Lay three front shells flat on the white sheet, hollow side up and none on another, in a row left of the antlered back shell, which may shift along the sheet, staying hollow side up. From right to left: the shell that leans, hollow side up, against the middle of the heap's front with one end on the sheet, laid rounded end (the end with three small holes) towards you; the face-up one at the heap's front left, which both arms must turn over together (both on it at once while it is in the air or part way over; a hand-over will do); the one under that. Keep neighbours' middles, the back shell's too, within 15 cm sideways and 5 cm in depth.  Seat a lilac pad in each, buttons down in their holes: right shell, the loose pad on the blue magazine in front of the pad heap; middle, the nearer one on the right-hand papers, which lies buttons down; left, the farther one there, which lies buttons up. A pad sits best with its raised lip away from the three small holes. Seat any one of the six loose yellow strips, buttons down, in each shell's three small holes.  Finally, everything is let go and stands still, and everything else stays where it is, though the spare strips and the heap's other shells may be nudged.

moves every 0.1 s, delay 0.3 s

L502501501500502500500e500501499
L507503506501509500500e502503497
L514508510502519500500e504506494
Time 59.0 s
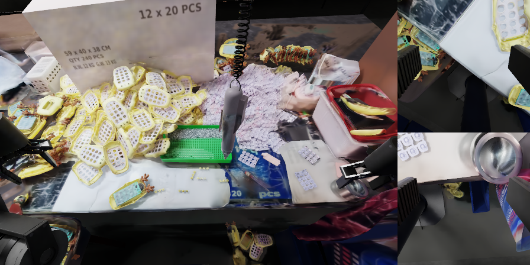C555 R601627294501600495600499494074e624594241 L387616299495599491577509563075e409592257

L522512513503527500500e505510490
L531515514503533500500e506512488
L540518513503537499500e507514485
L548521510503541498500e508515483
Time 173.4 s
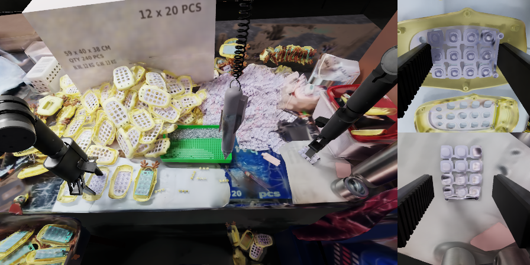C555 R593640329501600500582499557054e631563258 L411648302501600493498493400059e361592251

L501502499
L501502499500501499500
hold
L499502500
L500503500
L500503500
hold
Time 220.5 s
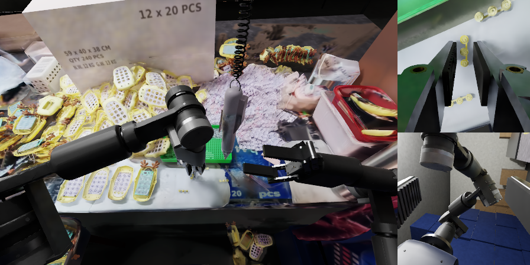C555 R521578290403475503475597505072e590619210 L489646312499600501591501459016e422571270

L500503499
L500500500
L500500500
L500500500
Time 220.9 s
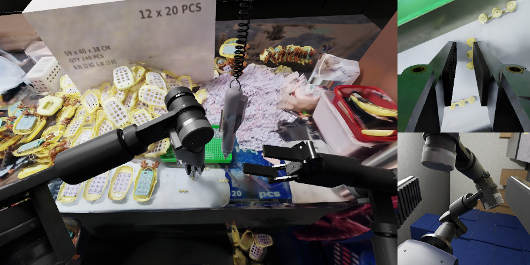C555 R521578290403475503475597505072e590619210 L490647311500600501591500459016e423573268

L499499500
hold
hold
hold
L500497500
L500495500
L500497500
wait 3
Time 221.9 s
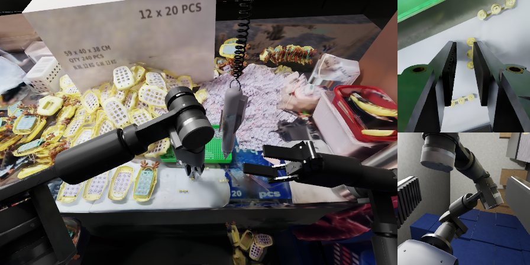C555 R521578290403475503475597505072e590619210 L490646311500600500591500459016e423573268

L501499499500500500513
L501499498500500500513
L501500498500499500509
L502501498
L502500498
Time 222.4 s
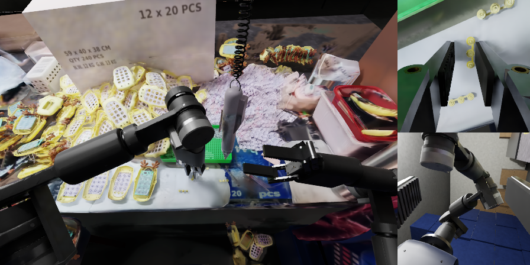C555 R521578290403475503475597505072e590619210 L490646311500600500591500459026e423573268

L501500498
L501500498e504506495
L501500498500499500500e504506495
L503502497
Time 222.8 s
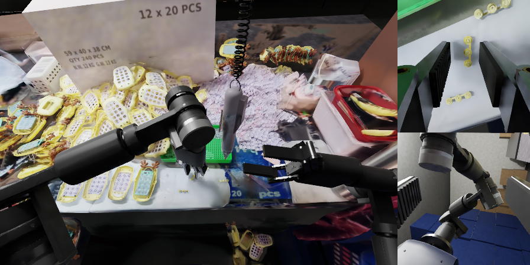C555 R521578290403475503475597505072e590619210 L491646310500600500592500460027e424574268

L501503499
L500502500
L500502500
L500503500
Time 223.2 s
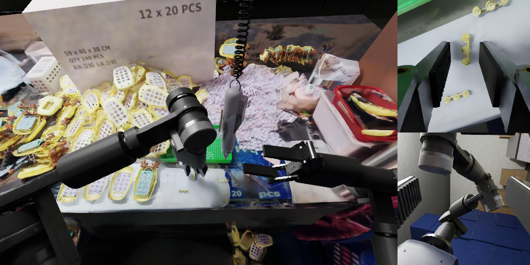C555 R521578290403475503475597505072e590619210 L491646310500600500592500461027e424575267

L500503500
L500503500
L500502500
L499502500
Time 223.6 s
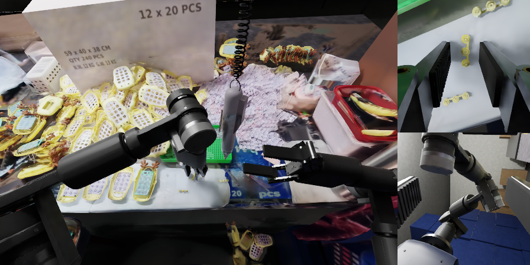C555 R521578290403475503475597505072e590619210 L491647310500600500592500461027e424575267

L500501499
hold
hold
hold
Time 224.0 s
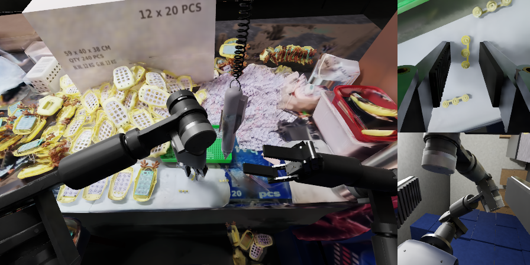C555 R521578290403475503475597505072e590619210 L491648310500600500592500461027e424575266

L500500500500500500495
L500500500500500500495
L500500500500500500494
L500500500500500500494
L500500500500500500494
L500500500500500500494
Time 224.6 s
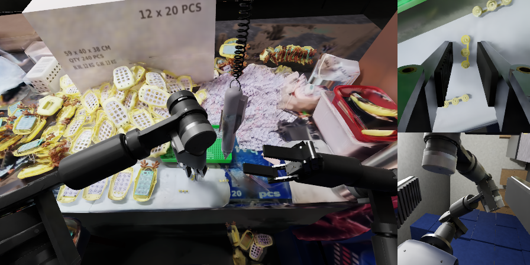C555 R521578290403475503475597505072e590619210 L491648310500600500592500461022e424575266

L500500500500500500494
L500500500500500500494
L500500500500500500495
L500500500500500500495
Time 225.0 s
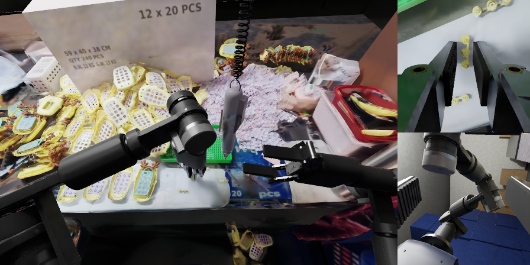C555 R521578290403475503475597505072e590619210 L491648310500600500592500461011e424575266

L500500500500500500495
L500500500500500500495
L500500500500500500495
L500500500500500500495
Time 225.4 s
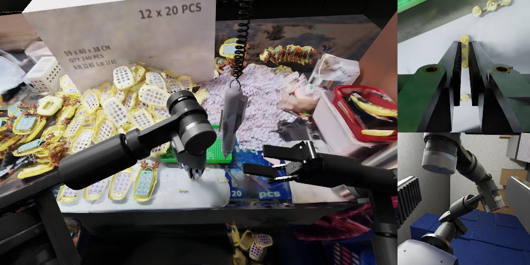C555 R521578290403475503475597505072e590619210 L491648310500600500592500461006e424575267

L500485500500500500507
L500470500
L485464492
L470462483
L463465481
L463466480
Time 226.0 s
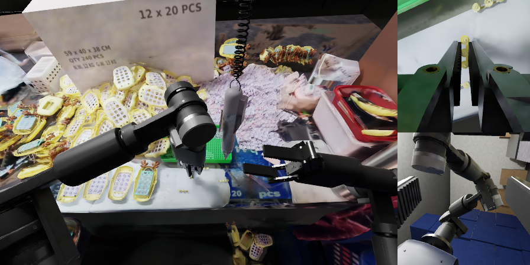C555 R521578290403475503475597505072e590619210 L487635306500600500592500461006e420575268

L479481489500476499500
L495496499500452499500
L502501497500449499500e510509492
L503501497500449499500e508505494
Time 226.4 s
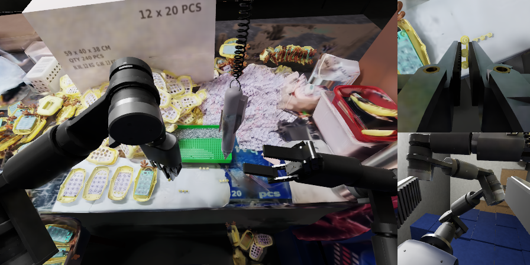C555 R521578290403475503475597505072e590619210 L475624301500600501598500478006e414578268

L500500500500474500500
hold
hold
hold
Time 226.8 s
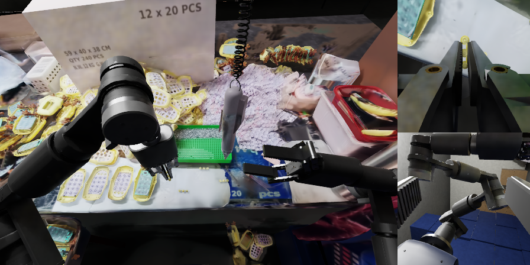C555 R521578290403475503475597505072e590619210 L475625301500600501591500542005e416581265

L492504502499496500500e494503500
L469513507497486499500e476510498
L438524513496475499500e452519493
L409531516496465499500e432524487
L388532515497459500500e419522480
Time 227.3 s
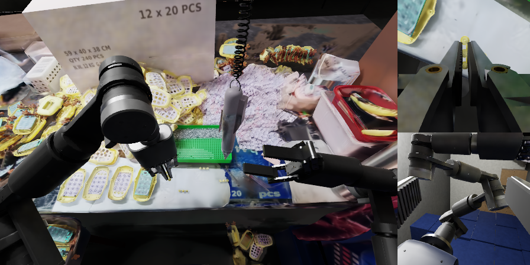C555 R521578290403475503475597505072e590619210 L466628303501600498584500555005e406585263

L378526511498457502500e415516474
L377517506500459504500e419508471
L388507502502465504500e429502470
L410500498503473504500e445498474
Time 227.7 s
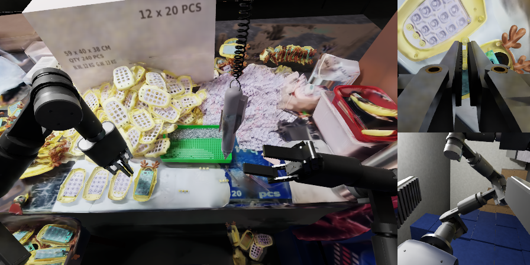C555 R521578290403475503475597505072e590619210 L428638309504600495544502590005e382591258

L444498498502483503500e466496484
L478499498500494501500e487498494
L495500499
hold
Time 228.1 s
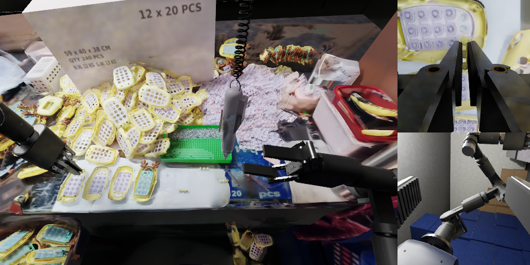C555 R521578290403475503475597505072e590619210 L391639310500600500503500600005e359592249

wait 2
L500506500e500502498
L500518500500501500500e499506493
L500521499500502501500e499507492
L500512497e499504495
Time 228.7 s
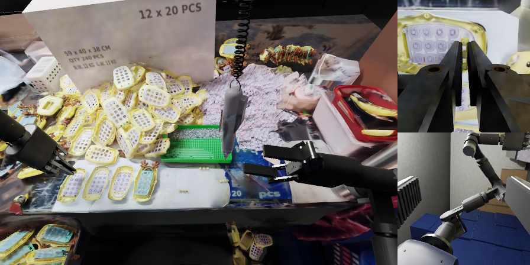C555 R521578290403475503475597505072e590619210 L390641311500600500503500600005e357593247

L500503498
hold
hold
hold
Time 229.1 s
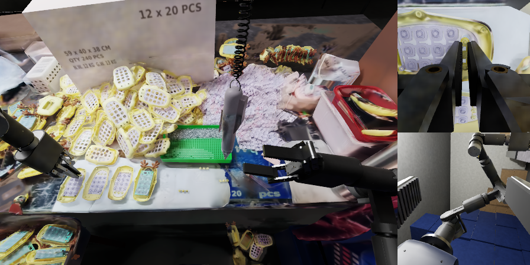C555 R521578290403475503475597505072e590619210 L391645310499600500504500600005e357594246

L499500501e500500500
L499499502e500499501
L499499502e500499501
Le500499500
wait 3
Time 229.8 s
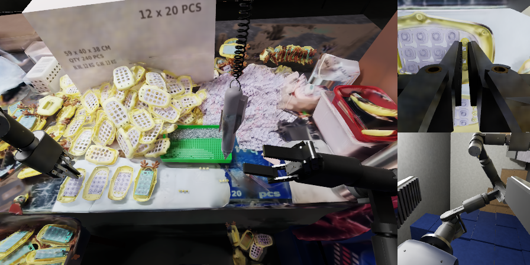C555 R521578290403475503475597505072e590619210 L390646310499600499505501600005e357594246

hold
hold
hold
L500500500500499500514
L500500500500499500510
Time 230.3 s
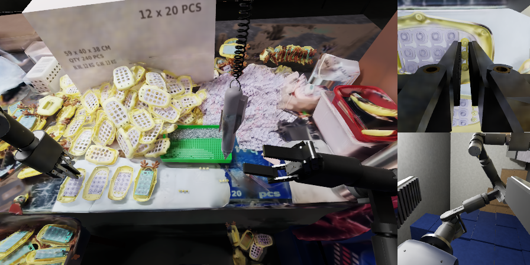C555 R521578290403475503475597505072e590619210 L390646310499600499505501600006e357594246

L500500500500500500507
hold
hold
hold
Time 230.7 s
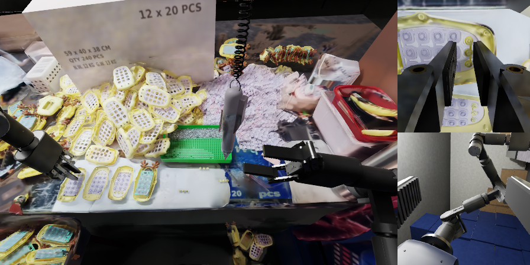C555 R521578290403475503475597505072e590619210 L390646310499600499504501600016e357594246

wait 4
L500482496500500500540
L500463492500500500540
L501456493501500499540
L501456494501500499528
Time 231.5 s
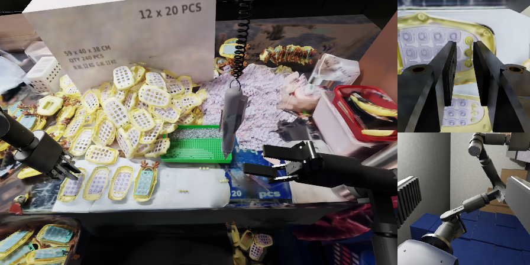C555 R521578290403475503475597505072e590619210 L390641308499600499504501600037e357592247

L501475498501500500517
L501493502501501500507
hold
hold
